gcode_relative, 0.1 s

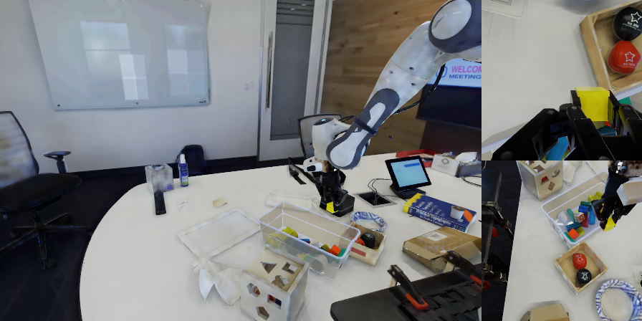R 560 13 160, -3 -25 -97, -98 -21 8, 31. Camera -151 621 662, 89 -29 -35, -30 -95 1

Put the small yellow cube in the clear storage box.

G91 G1 X-2.2 Y14.4 Z-0.1 A-0.1 B0.3 C1.2 S0.5
